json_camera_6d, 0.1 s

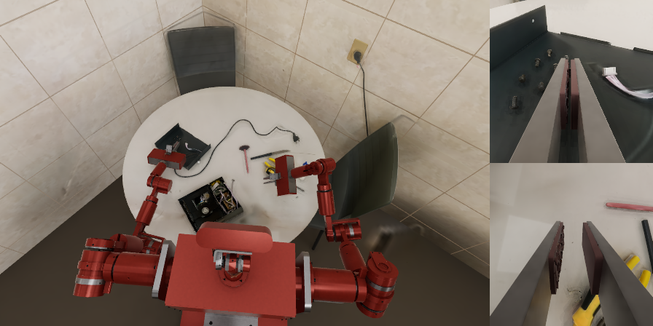R 100 81 1276, -54 21 82, -5 -98 21, 14. L -350 -97 1445, 19 -59 79, 98 19 -9, 1. Camera 1225, 3 -51 -86
{"right": {"position": [0.100, 0.081, 1.276], "rotation": [-0.842, -0.075, -0.534, -0.049, -0.975, 0.215], "gripper": 0.014}, "left": {"position": [-0.350, -0.097, 1.445], "rotation": [0.096, -0.789, -0.607, 0.978, 0.189, -0.091], "gripper": 0.001}}

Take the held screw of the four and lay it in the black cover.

{"right": {"position": [0.100, 0.081, 1.275], "rotation": [-0.842, -0.075, -0.534, -0.050, -0.975, 0.214], "gripper": 0.014}, "left": {"position": [-0.350, -0.095, 1.448], "rotation": [0.098, -0.788, -0.608, 0.977, 0.191, -0.090], "gripper": 0.000}}
